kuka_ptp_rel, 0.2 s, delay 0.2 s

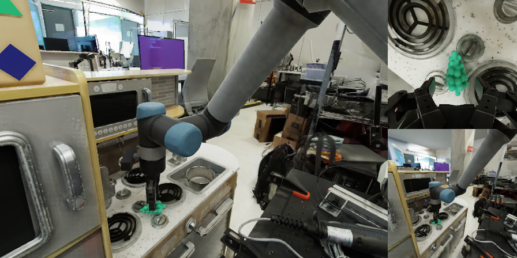R joints -184 -41 98 -147 -90 -50, 641 90 60, -1 0 -100, 72 -70 0, 62. Camera 237 397 488, 60 -72 -35, -76 -65 5

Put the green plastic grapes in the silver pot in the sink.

PTP_REL {A1 -0.01, A2 0.38, A3 -0.01, A4 -0.37, A5 0.00, A6 -0.01}
GRIP(62.0)
